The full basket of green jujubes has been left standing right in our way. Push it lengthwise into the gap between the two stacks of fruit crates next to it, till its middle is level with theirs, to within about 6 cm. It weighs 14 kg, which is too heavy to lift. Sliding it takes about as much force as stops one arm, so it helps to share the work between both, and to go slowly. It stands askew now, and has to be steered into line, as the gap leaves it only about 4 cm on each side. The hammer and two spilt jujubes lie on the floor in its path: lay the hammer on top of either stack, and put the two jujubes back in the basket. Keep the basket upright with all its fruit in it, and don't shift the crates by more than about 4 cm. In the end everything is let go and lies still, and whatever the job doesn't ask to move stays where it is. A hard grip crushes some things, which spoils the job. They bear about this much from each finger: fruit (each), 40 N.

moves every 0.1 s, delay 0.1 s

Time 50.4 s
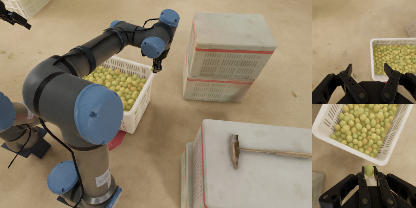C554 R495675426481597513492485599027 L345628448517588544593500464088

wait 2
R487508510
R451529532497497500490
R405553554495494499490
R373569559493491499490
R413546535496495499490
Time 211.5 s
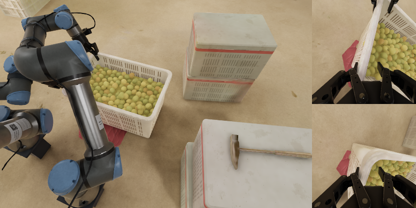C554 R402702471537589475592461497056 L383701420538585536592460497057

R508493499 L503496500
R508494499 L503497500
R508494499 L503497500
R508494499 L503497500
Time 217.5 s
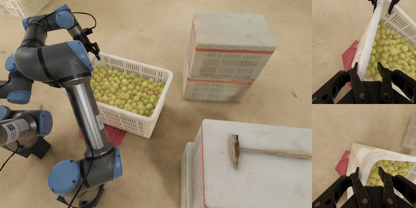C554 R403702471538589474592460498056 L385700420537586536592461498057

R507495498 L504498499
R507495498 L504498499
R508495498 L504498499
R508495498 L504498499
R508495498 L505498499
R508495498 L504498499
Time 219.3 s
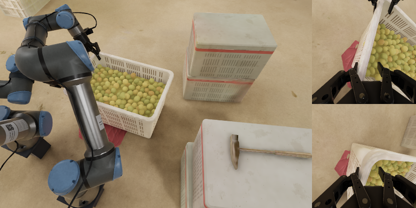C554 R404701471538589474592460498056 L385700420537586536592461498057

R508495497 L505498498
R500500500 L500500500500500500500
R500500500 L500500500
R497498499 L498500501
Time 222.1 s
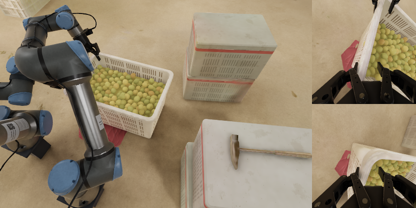C554 R404702471538589474592460498056 L385702420538585536592460498057

R500500500 L500500500
L500500500
R500500500 L497505501
R497505502 L498503501
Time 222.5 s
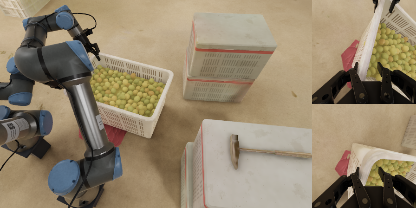C554 R404702471538589474591460497056 L385702420538585536592460498056

R498505502 L498503501
R498504501
hold
hold
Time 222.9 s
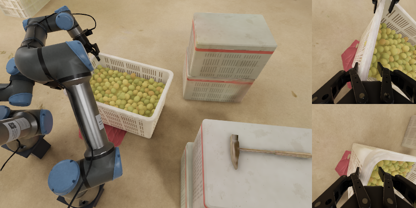C554 R403703471539588474591459497056 L385703420538585536591459498056

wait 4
R501499500 L500498500
R501498500499500500500 L500497500
R502496500 L500496500
R502496500 L500496500
R503499500 L501497499
R504499500 L502498499
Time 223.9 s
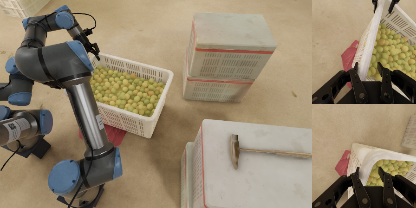C554 R403702471539588473591459498056 L385702420538585536591459498056

R505498500 L502499499
R505498500 L502499500
R506498499 L502499500
R507497499 L502499500
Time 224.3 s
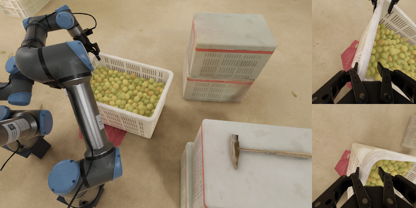C554 R404702471539588473591460498056 L385701420539585536591459498056

R507497499 L502498500
R507496499 L503498499
R507496499 L503497499
R508495499 L503497499
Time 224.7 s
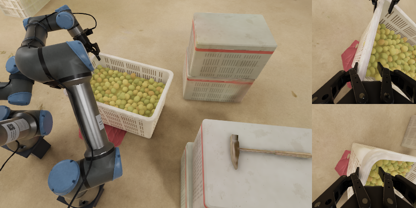C554 R404702471538589473592460498056 L385701420538585536592460498057

R508495499 L504497500
R508495499 L504496500
R500500500 L500500500
R500500500 L500500500
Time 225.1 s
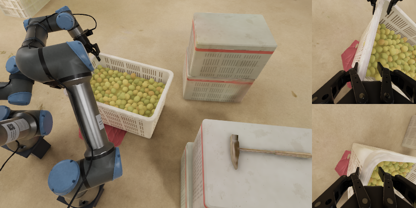C554 R404703471538588473592460498056 L385701420538585536592460498056

R497506502 L497505500
R497502501 L498504500
L498504500
hold
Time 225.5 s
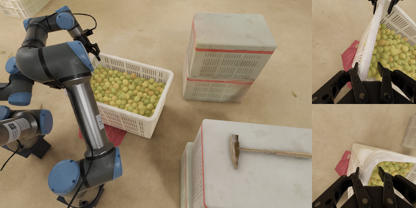C554 R403704471539588473591459498056 L384702420538585536591459498056

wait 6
R501498500
R501497499 L500499499
R502495499 L501499499
R502494499 L501498499
R503494499 L501498501
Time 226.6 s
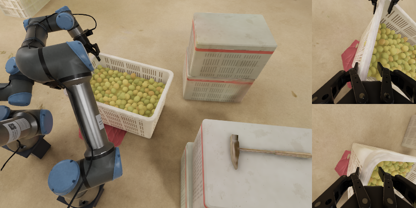C554 R403703471539588473591459498056 L385702420538585536591459498056

R504495499 L501497501
R504496499 L502498501
R504496500 L502498500
R505496500 L502498500
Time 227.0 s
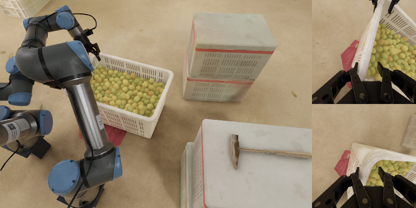C554 R404703471539588473591459498056 L385702419538585536591459498056

R507496499 L502498500
R507495499 L502497500
R507495499 L503497501
R507494499 L503496500
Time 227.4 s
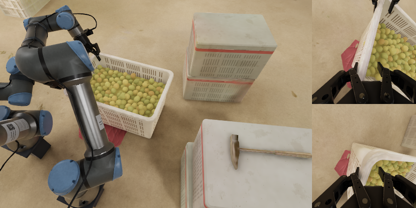C554 R404703471538588473592460498056 L385702419538585536592460498057

R507494499 L503496501
R500500500 L500500500500500500500
L500500500
R498504501 L498501500
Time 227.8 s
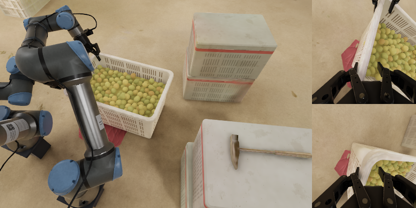C554 R404703471538588473591460498056 L385702419537585536592460499057

R498504501 L496505501
R498503501 L497504501
L498503501
hold
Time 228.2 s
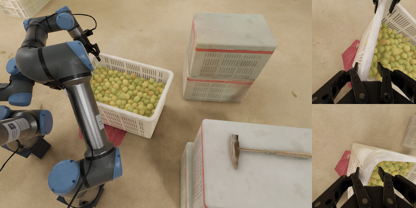C554 R404704471539588473591459498056 L384703419538585536592460499056

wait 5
R499499500 L500499501
R498498500 L500498501500501499500
R498497500 L499497501
R498497500 L499496502
R499498499 L500496501
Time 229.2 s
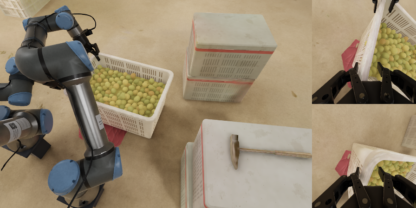C554 R403703471539588473591459498056 L384703420539585535591459498056

R501498499 L502497501
R502499499 L502498500
R503498499 L502498500
R503498498 L502498500
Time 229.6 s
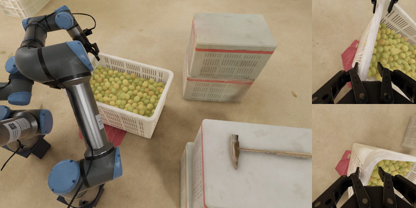C554 R403703471539588473591459498056 L384702420539585535591459498056

R503498498 L502498500
R502497499
R502497500
R502498500
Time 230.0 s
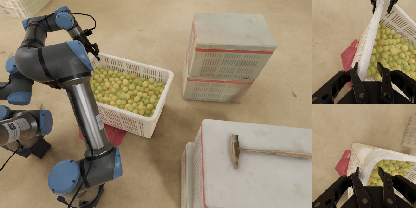C554 R403703471539588473591459498056 L385702420539585535591459498056

R501498500
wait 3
R501500500
R502500500 L501500500
R502500500
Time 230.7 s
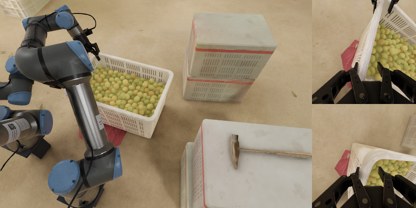C554 R404702471539588473591459498056 L385701420539585536591459498056

R502499500 L501499499
R501499500 L501499499
R501499500
R501500500
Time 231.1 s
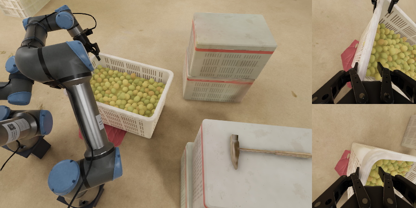C554 R404702471539588473591459498056 L385701420538585536591460498056

R501500500
R501499500
R501499500
R501500500
R501500500
R501500500
R501499500
R501499500
R501500500
R501500500
R502499500
R502499499 L502500500
R503499499 L502499500
R503499499 L502499500
R503499499 L502499499
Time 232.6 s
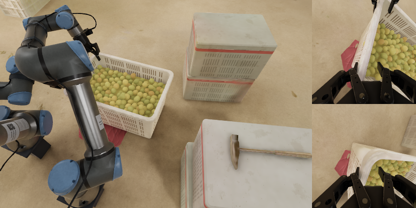C554 R404702471538588473591460498056 L385701420538585536592460498057

R503499499 L502499499
R503499499 L502499500
R503499500 L502499500
R503499500 L502499500
R503499500 L502499500
R503499500 L502499500
R503499500 L502499500
R503499500 L502499499
R503499500 L502499499
R503499500 L502499499
R503499500 L502499500
R503499500 L502499500
R504499500 L502499500
R505498499 L502499499
R505498499 L502499499
R506498499 L502499499
R506497499 L502499500
R506497499 L502498499
R507496499 L503497499
R507496499 L503497499
R508495499 L503497500
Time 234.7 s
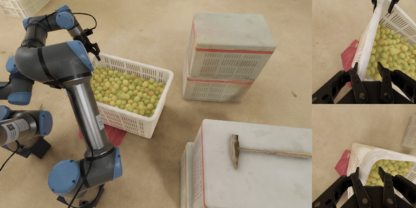C554 R404702470538588473592460498056 L385701419538585535592460498057

R507496499 L503497500
R507495499 L503497500
R507495499 L503497500
R508495499 L503496500
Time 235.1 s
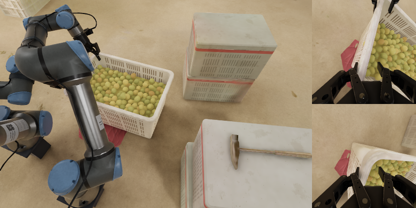C554 R404702470538589473592460498056 L386701419538585535592460498057

R507495499 L503496500
R507496499 L503497500
R507496499 L503498500
R507497499 L503498500
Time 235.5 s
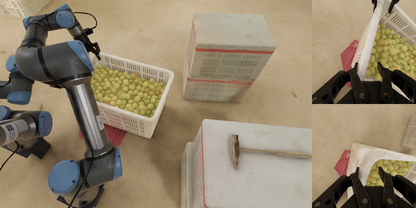C554 R405701470538589473592460498056 L386700419538585535592460498057

R507497499 L503498500
R507497499 L503498499
R507497499 L503498499
R507497499 L503499499
R508498499 L503499500
R508498499 L503499500
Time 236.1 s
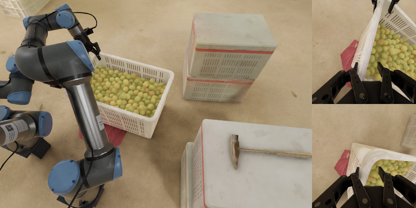C554 R405701470538589473592460498057 L386700419538585536592460498057

R508498499 L503499499
R508497498 L503499499
R508497498 L504499499
R508497498 L504499499
R508497498 L504499499
R508497498 L504499499
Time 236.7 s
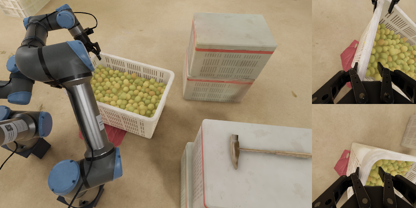C554 R405701470538589473592460498056 L387700419538585536592460498057

R508498498 L504499499
R508498498 L503499498
R508497498 L504499498
R508497498 L504499499
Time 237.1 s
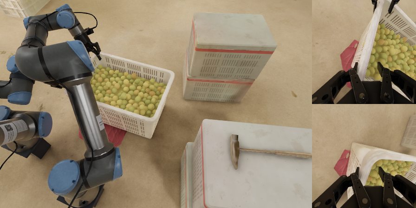C554 R405701470538589473592460498057 L387700419538585536592460498057

R508497499 L504498499
R508497498 L504499499
R508497498 L504499499
R508497498 L504499499
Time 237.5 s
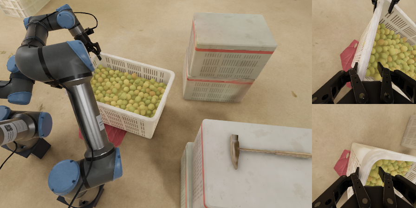C554 R406701470538589473592460498056 L387700419538585536592460498057

R508497498 L503499499
R508497498 L504498499
R508497499 L504498499
R508497498 L504499499
R500500500 L500500500500500500500
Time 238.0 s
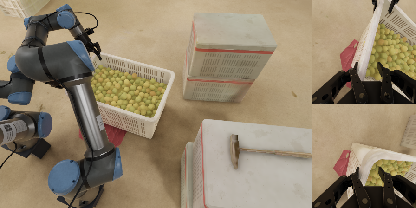C554 R406701470538589473592460498057 L387700419538585536592460498057

R500500500500500500500 L500500500
R498497501 L500497502
R498497501 L497497502
R498498501 L495500501
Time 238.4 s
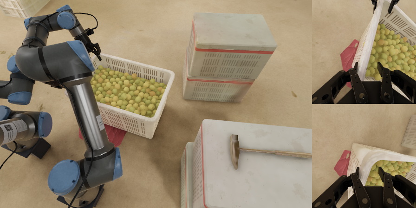C554 R405702470538589473592460498056 L387700419538586535592460498057

R495501503 L496501501
R495501503
R495501502
R498503500
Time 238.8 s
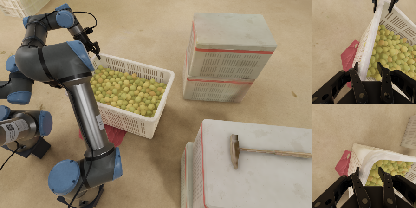C554 R404701471538589474592460498056 L386700420538585536592460498056

R498503500
R498503500
R498503500
R499502500
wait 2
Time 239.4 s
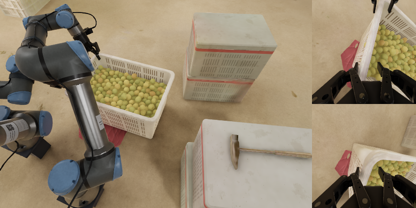C554 R404701471538589474592460498056 L386700419538585536592460498056

hold
R501501499 L501500499500500499500
R502501498499500499500 L501501499
R503502497 L501502499
R503501497 L501502499
R503502497 L501502499
R503501497 L502502498
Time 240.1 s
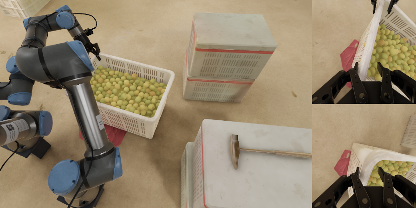C554 R404702471539588473591459498056 L386701419539585536591459498056

R504498499 L502501499
R505497499 L502500499
R505496500 L502499500
R504496499 L502498500
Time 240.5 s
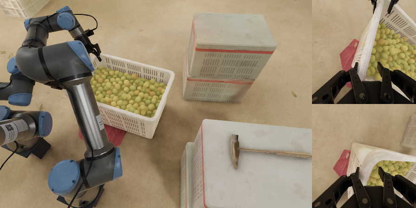C554 R405703470539588473591459498056 L387701418539585535591459498056

R504497499 L502498501
R505496499 L503498500
R505496499 L503497500
R506495499 L503496500
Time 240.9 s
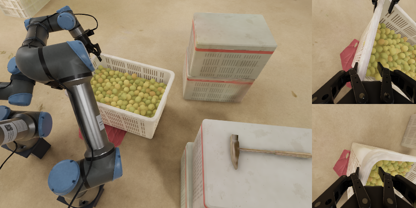C554 R406703470539588473591459498056 L387702419538585536592460499057

R506495499 L503496500
R506494499 L504496500
R507494499 L504495500
R507493499 L504495500
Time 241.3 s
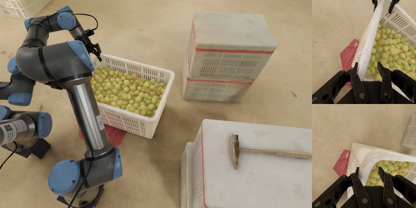C554 R406703470538588473591460498056 L387701418538586535592460499057

R507493499 L504494500
R507493499 L504494500
R507493499 L504495500
R507493499 L504495500
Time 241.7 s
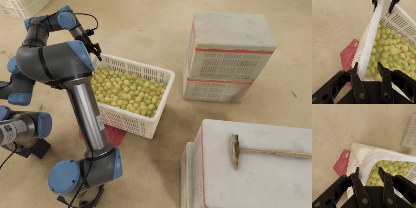C554 R406702470538588473592460498056 L387701418538586535592460499057

R507493499 L504495500
R507494499 L504495501
R507494499 L504496501
R507495499 L504497501
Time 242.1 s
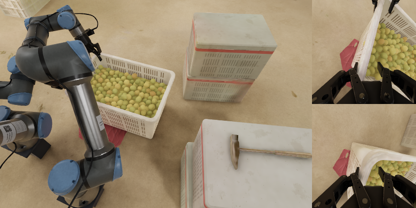C554 R406702470538588473592460498056 L388700418538586535592460499057

R507495499 L504496500
R507495499 L505496500
R507495499 L505497500
R508495499 L505497500
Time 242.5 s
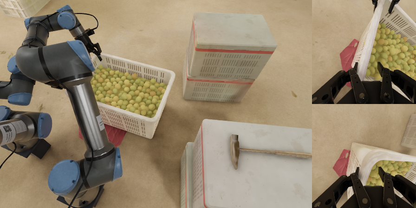C554 R406702470538588473592460498056 L388700418537586535592460499057

R508495499 L505497500
R507495498 L504497500
R507495499 L505497500
R507495499 L504497500
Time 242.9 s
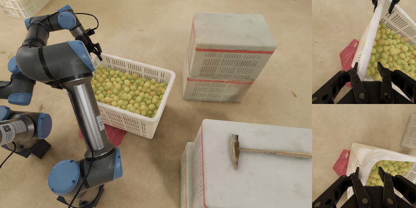C554 R407702470538588473592460498056 L388700418538586535592460499057

R507495499 L505497500
R508495499 L505496500
R508495499 L505497500
R500500500 L500500500500500500500
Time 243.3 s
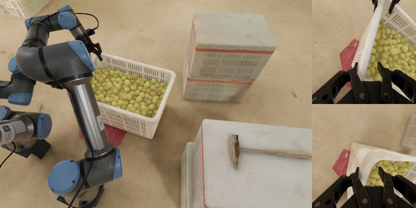C554 R407702470538588473592460498056 L388701418537586536592460499057

R500500500 L500500500
R497496500 L498500500
R492499502 L496500501
R492499502 L494500501
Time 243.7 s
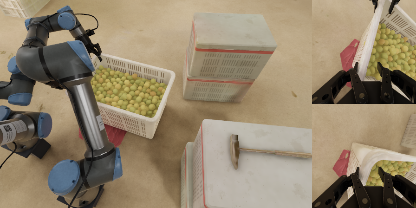C554 R406702470539588473591459498056 L387701418537586535592460499056

R497501501 L496500501
hold
hold
hold
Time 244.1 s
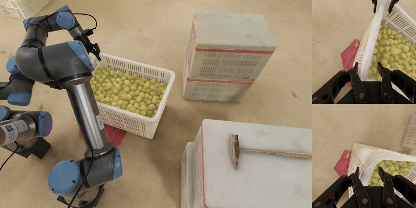C554 R404703470539588473591459498056 L386701418537586535592460499056

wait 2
R501499500 L501500501501500499500
R503499499 L502500501501501498500
R504499499 L503501501
R504499498 L503501500
R504497499 L503502500
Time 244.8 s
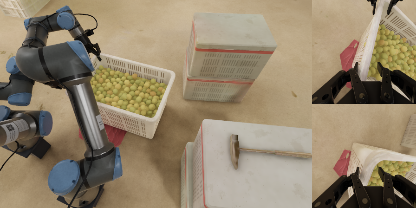C554 R405703470539588472591459498056 L387701419539585536591459498056

R504497499 L503502500
R504497499 L502501500
R503497499 L502500499
R503497499 L502499499
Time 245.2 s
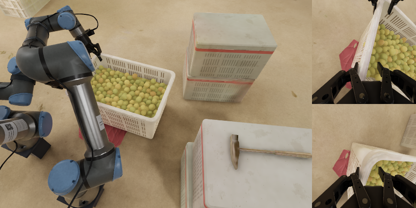C554 R406703470539588473591459498056 L388701419539585536591459498056

R504497499 L502499499
R505496499 L502499500
R506496499 L502499500
R507495499 L503498499
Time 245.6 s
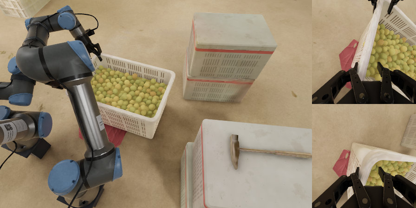C554 R406703470538588473591460498056 L388701419539585536591459498056

R507495499 L503498499
R507494499 L503497499
R500500500 L500500500
L500500500
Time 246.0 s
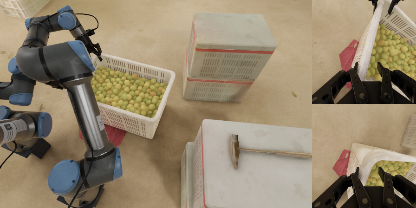C554 R407703470538588473592460498056 L388701419538585536591459498056

R499500500 L499502502
hold
hold
hold
